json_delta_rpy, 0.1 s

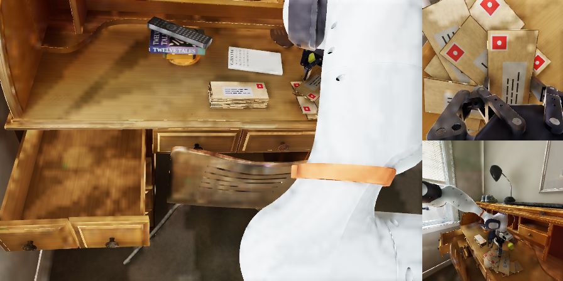R 597 -416 26, -4 2 -100, 85 53 -2, 69. Camera -70 233 713, 58 -29 -76, -32 -94 11

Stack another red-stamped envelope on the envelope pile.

{"arm": {"position": {"x": 0.3, "y": 0.1, "z": 4.6}, "grip": 0.46}}
